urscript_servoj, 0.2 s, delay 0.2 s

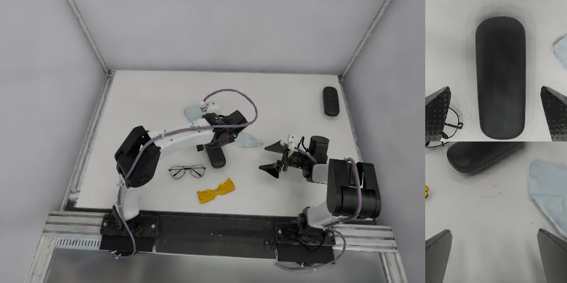R joints -5 86 19 29 -75 -36, 258 -173 79, 31 94 -16, 95 -31 -2, 81. L joints -52 114 89 -50 -37 -67, 317 28 94, 59 24 -77, 34 -94 -3, 87. Camera -182 -12 960, 49 4 -87, 5 -100 -2
servoj([-0.0936, 1.4978, 0.3280, 0.4976, -1.3142, -0.6310]) # right
rq_move(28) # right
servoj([-0.9153, 1.9869, 1.5513, -0.8792, -0.6539, -1.1607]) # left
rq_move(11) # left

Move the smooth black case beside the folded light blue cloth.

servoj([-0.0936, 1.4949, 0.3291, 0.4976, -1.3142, -0.6310]) # right
rq_move(26) # right
servoj([-0.9375, 2.0328, 1.5055, -0.8110, -0.6611, -1.2079]) # left
rq_move(14) # left
